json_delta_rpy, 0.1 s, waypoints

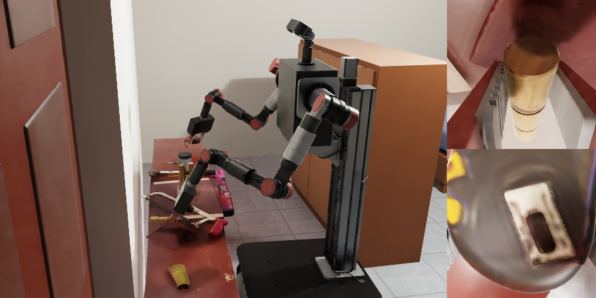R 428 -659 57, 26 -36 -90, -81 -59 0, 67. L 552 216 40, 46 -7 -89, 14 99 0, 22. Camera 514 1775 889, -9 -93 -34, -99 10 0

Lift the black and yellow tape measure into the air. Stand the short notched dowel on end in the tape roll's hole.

{"right": {"position": {"x": 0.9, "y": -0.5, "z": 17.7}, "rotation": {"roll": -0.6, "pitch": -0.5, "yaw": 1.0}, "grip": 0.80}, "left": {"position": {"x": 0.7, "y": 0.1, "z": 10.4}, "rotation": {"roll": 0.0, "pitch": -0.3, "yaw": 0.0}, "grip": 0.16}}
